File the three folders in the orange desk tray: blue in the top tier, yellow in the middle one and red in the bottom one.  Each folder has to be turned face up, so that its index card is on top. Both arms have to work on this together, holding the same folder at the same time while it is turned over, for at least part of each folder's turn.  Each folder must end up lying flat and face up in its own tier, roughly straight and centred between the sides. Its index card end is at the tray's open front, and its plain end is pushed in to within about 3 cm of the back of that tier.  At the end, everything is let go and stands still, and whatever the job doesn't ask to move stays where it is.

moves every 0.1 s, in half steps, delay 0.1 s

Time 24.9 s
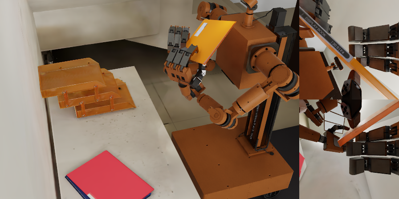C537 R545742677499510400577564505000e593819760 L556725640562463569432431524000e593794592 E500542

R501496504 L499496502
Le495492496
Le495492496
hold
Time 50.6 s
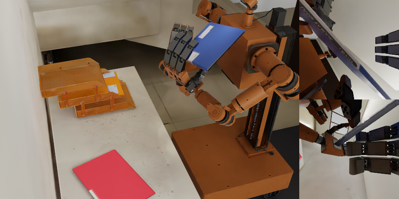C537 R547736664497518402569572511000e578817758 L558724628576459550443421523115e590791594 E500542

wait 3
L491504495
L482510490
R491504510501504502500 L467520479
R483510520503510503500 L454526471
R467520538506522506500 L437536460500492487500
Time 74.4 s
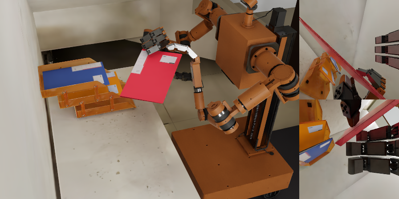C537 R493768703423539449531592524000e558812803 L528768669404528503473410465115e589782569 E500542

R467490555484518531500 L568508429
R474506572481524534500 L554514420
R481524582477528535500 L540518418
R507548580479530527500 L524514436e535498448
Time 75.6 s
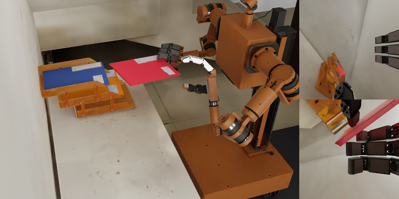C537 R510797739400497502496599489000e606819806 L543772646404528503473410466115e599780549 E500542

R593574524499522489500
R594574521500522485500
R595572519500522485500
R585562516502518488500
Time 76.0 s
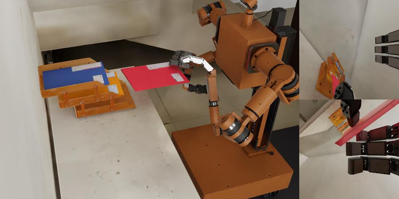C537 R533814745403505522503599489000e630813804 L543772646404528503473410466115e599780549 E500542

R574552512502514488500
R550536507503510490500
R530522503502506494500
R516510503
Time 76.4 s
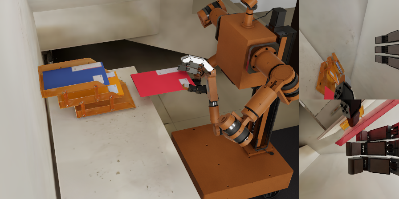C537 R543823748405511529508599490000e640808802 L543772646404528503473410466115e599780549 E500542

R504502499
hold
hold
R496506499
R490510497
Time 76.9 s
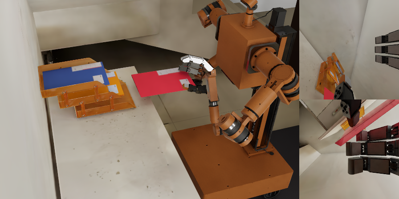C537 R544824748405511530509599490000e640808801 L543772646404528503473410466115e599780549 E500542

R477518493
R465526491
R450528487
R438526483
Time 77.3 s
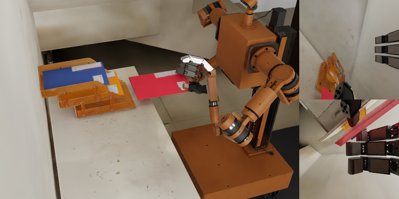C537 R539828746405512530509599490000e634811800 L543772646404528503473410466115e599780549 E500542

R429522480
R423518479
R420514475
R420512476
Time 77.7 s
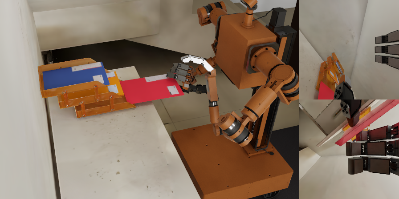C537 R521834741406512531509599490000e619818795 L543772646404528503473410466115e599780549 E500542

R420512476502502499500
R418510475
R429506478502500499500
R439504481504500499500
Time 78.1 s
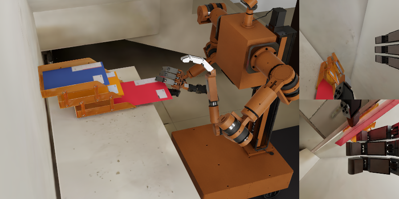C537 R506836737406513532510599491000e607822791 L543772646404528503473410466115e599780549 E500542

R458504487
R471502491
R487500496
hold
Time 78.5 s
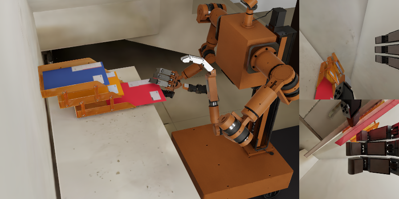C537 R498837735406512532510599492000e599822789 L543772646404528503473410466115e599780549 E500542

hold
hold
R501500498500502500540
R500500500500502500540
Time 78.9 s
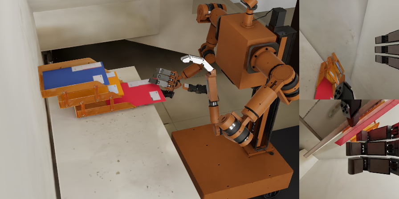C537 R498837734406512532510599492014e599822789 L543772646404528503473410466115e599780549 E500542

R500500500501500498540
R500500500500500500540
R500500500500500500540
R499500498500500500535
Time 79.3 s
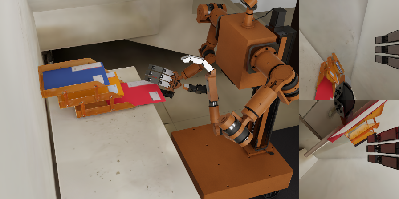C537 R498837735406512532510599492089e599822789 L543772646404528503473410466115e599780549 E500542

R500500500500500500518
hold
hold
hold
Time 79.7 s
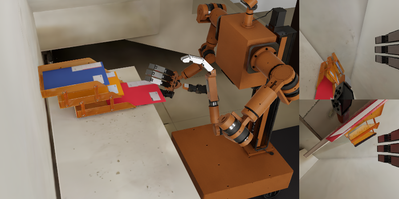C537 R498837734406512532510599492114e600822789 L543772646404528503473410466115e599780549 E500542

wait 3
R513500506
R526500512
R550500522
R571500528
R570496517501496490500
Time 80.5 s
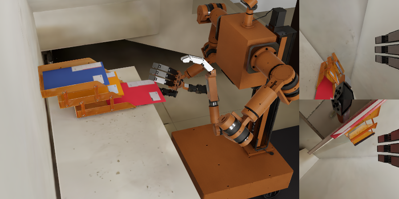C537 R506836737406512532510599492114e607821792 L543772646404528503473410466115e599780549 E500542

R562492502502490480500
R542486477503482463500
R526480456505476451500
R511478451505478451500
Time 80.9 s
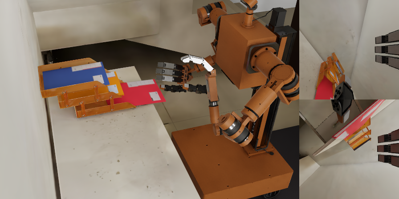C537 R517834735408532521532595496114e624816799 L543772646404528503473410466115e599780549 E500542

R499478449506478454500
R470486460507486464500
R446492471507496477500
R428492476507500483500
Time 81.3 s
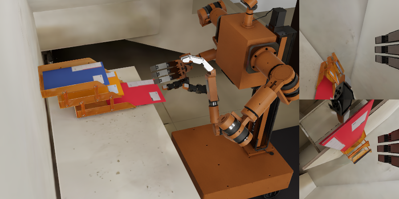C537 R512831724422561512562578505114e626814806 L543772646404528503473410466115e599780549 E500542

R421488478508502488500
R418486479507504490500
R419484478507504492500
R418488479505504497500
